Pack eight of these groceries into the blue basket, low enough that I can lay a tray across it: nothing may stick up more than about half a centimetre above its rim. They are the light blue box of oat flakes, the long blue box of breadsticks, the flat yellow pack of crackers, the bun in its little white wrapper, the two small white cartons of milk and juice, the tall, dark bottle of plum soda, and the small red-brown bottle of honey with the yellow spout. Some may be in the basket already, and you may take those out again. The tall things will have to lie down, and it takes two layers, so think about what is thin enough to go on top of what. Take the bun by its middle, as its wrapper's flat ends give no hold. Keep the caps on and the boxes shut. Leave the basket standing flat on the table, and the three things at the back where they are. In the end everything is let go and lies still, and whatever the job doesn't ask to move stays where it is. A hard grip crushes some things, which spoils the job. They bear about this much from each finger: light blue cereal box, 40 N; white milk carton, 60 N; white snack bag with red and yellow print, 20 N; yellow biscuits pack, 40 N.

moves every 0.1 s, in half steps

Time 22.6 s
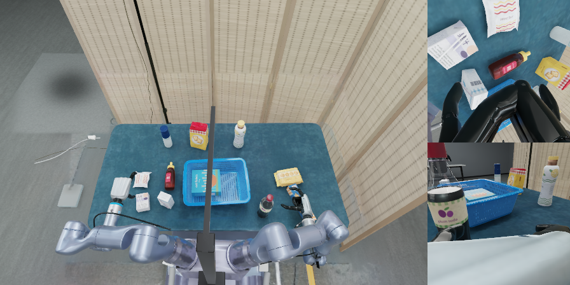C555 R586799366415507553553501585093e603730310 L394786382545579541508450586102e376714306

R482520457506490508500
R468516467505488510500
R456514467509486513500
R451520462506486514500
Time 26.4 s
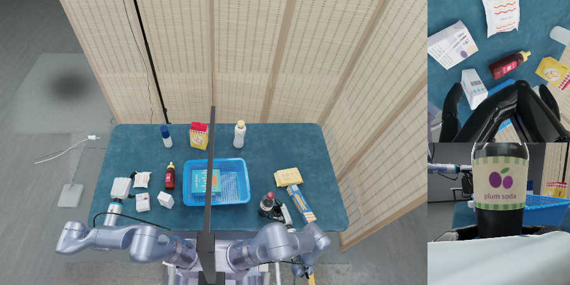C555 R560805358407488536536502593054e594748306 L394786382545579541508450586102e376714306

R501480504
R499490504
R499490502
R499490502
R499490502
R499492502
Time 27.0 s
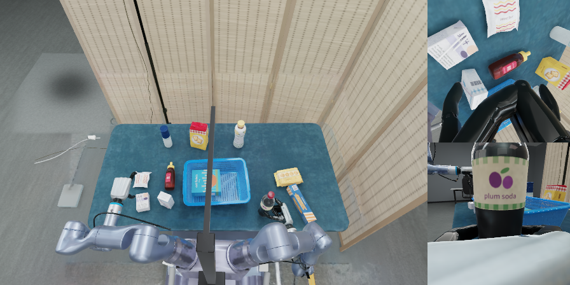C555 R560804358407488535536501593054e595747306 L394786382545579541508450586102e376714306

R499496502
hold
hold
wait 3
R496498511497490497490
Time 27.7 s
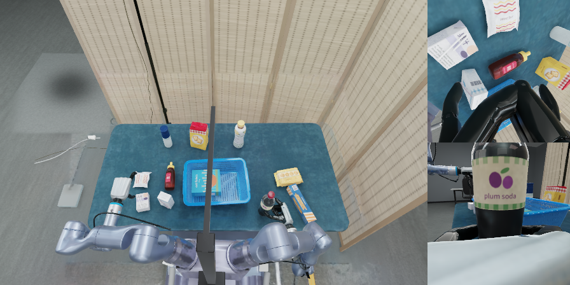C555 R560803358407487534534501594053e595746308 L394786382545579541508450586102e376714306

R494496521492480491490
R495494530488474486490
R494494534486470483490
R496488534484468483490
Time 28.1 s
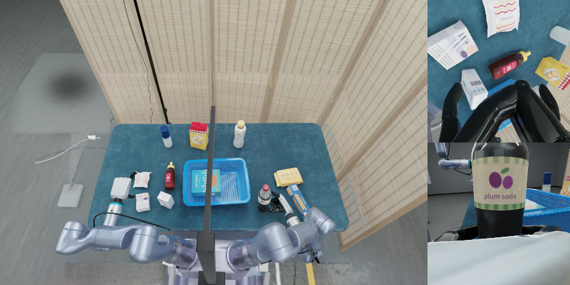C555 R558801364401498516516506598053e597735320 L394786382545579541508450586102e376714306

R496486532483470482490
R496482532481472480490
R496480532481472480490
R499476531482474478490
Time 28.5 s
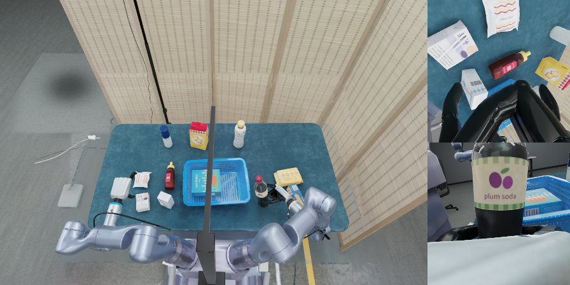C555 R557797371401511495497518598053e594718334 L394786382545579541508450586102e376714306

R497476530480474475490
R493474529480476475490
R491472529482476476490
R485472527483476474490
